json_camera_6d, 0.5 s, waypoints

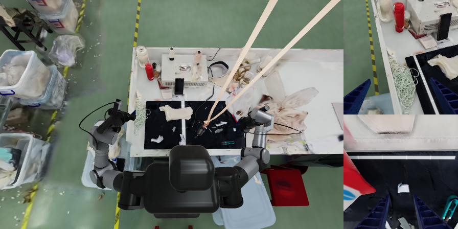R 518 111 1222, -11 33 94, 3 94 -33, 43. L -290 -36 1002, 19 -53 82, 97 23 -8, 103. Camera 1215, 1 -34 -94
{"right": {"position": [0.518, 0.111, 1.222], "rotation": [0.993, 0.014, 0.117, 0.026, 0.943, -0.331], "gripper": 0.043}, "left": {"position": [-0.290, -0.036, 1.002], "rotation": [0.142, -0.815, -0.562, 0.971, 0.225, -0.082], "gripper": 0.103}}

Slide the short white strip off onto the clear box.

{"right": {"position": [0.514, 0.123, 1.243], "rotation": [0.992, 0.016, 0.122, 0.026, 0.944, -0.330], "gripper": 0.038}, "left": {"position": [-0.290, -0.036, 1.002], "rotation": [0.142, -0.815, -0.562, 0.971, 0.225, -0.082], "gripper": 0.103}}
